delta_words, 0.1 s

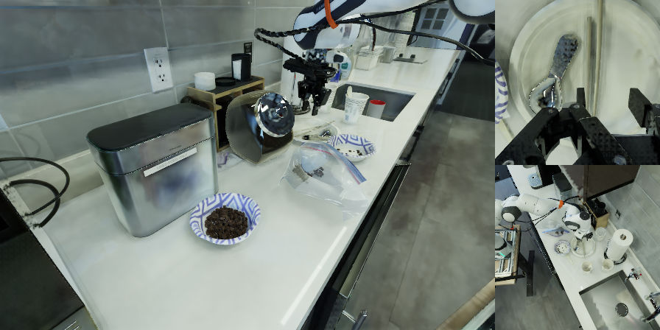R 231 317 847, -1 100 0, -52 -1 85, 49. Camera 412, 0 55 83, 100 0 0

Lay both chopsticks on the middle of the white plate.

R right 10 up 49 near 46 cw 1 tipright 1 open 13
